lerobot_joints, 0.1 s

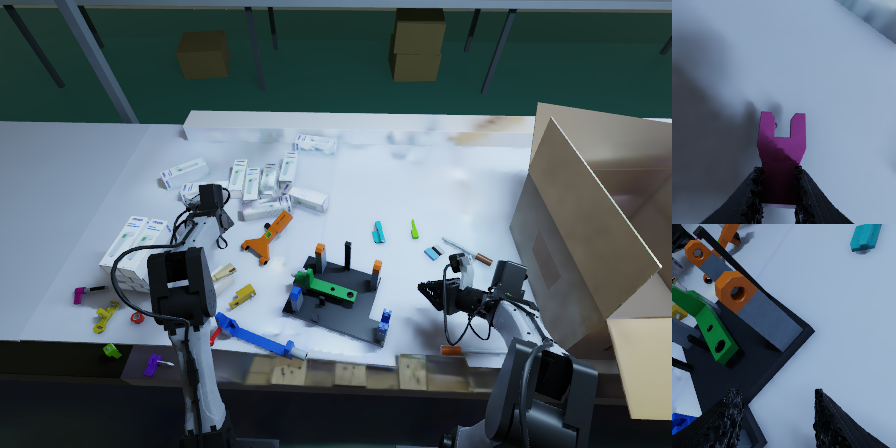R joints -20 92 49 -19 -59 -21, 356 -205 126, 53 72 -46, 48 -69 -54, 37. L joints 12 137 108 -23 -18 -29, 576 404 50, 50 41 -76, 71 -70 8, 17. Camera -53 -8 872, 62 3 -78, 4 -100 -1
{"right_j1.pos": -20.1, "right_j2.pos": 91.5, "right_j3.pos": 49.1, "right_j4.pos": -19.2, "right_j5.pos": -59.1, "right_j6.pos": -20.6, "right_grip.pos": 40, "left_j1.pos": 11.6, "left_j2.pos": 137.0, "left_j3.pos": 107.7, "left_j4.pos": -23.0, "left_j5.pos": -18.0, "left_j6.pos": -29.2, "left_grip.pos": 19}

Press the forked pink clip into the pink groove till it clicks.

{"right_j1.pos": -20.1, "right_j2.pos": 91.5, "right_j3.pos": 49.1, "right_j4.pos": -19.2, "right_j5.pos": -59.1, "right_j6.pos": -20.6, "right_grip.pos": 39, "left_j1.pos": 9.7, "left_j2.pos": 129.9, "left_j3.pos": 109.1, "left_j4.pos": -31.2, "left_j5.pos": -11.0, "left_j6.pos": -35.4, "left_grip.pos": 0}
